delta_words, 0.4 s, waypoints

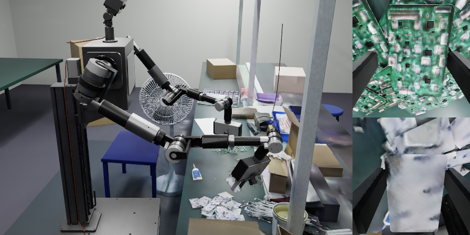R 255 776 1283, -37 90 24, -75 -14 -65, 43. L 295 856 1857, 6 98 18, -88 -3 47, 55. Base. Camera 883, 0 34 94, 100 0 0

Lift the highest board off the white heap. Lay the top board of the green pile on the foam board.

R right 0 tipaway 0 close 12 L down 2 away 1 tipaway 0 open 1 B500500500
